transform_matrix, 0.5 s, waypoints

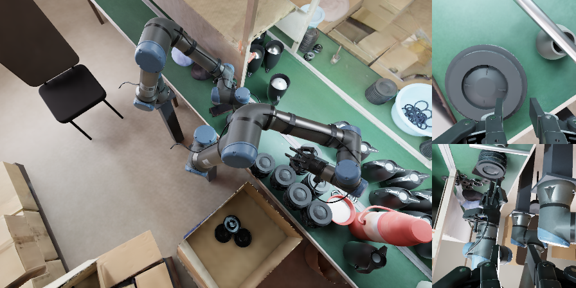R 227 -600 392, -9 89 -46, -97 -17 -14, 32. L 249 -244 137, 2 1 -100, -62 -78 -2, 30. Camera -242 -622 1361, 23 27 -94, 76 -65 0
right matrix: 0.205 -0.975 -0.090 0.227 -0.431 -0.172 0.886 -0.600 -0.879 -0.143 -0.456 0.392; gripper: 0.032
left matrix: 0.783 -0.622 0.015 0.249 -0.622 -0.783 0.014 -0.244 0.003 -0.020 -1.000 0.137; gripper: 0.030

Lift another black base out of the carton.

right matrix: 0.227 -0.971 0.070 0.087 -0.766 -0.133 0.628 -0.696 -0.601 -0.196 -0.775 0.265; gripper: 0.031
left matrix: 0.783 -0.622 0.015 0.249 -0.622 -0.783 0.013 -0.244 0.004 -0.020 -1.000 0.137; gripper: 0.031
